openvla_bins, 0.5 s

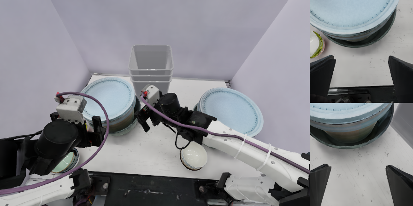R -37 47 549, -69 -19 70, 64 -61 46, 85. L -227 89 443, 8 -38 92, 100 8 -5, 84. Camera 711, 1 -58 -81

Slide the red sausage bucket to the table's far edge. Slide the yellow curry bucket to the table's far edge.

225 176 101 116 174 160 254 159 146 196 127 83 65 253
